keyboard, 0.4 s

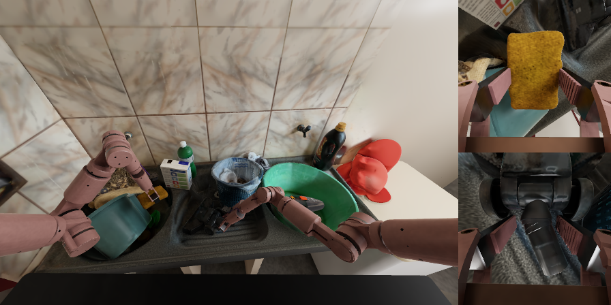R -36 767 382, -50 86 11, 40 12 91, 60. L -328 580 408, -1 99 13, 71 9 -70, 61. Base. Camera 804, 0 63 77, 100 0 0

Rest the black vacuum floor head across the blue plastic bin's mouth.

R> a7 f14 w2 z2 L> x6
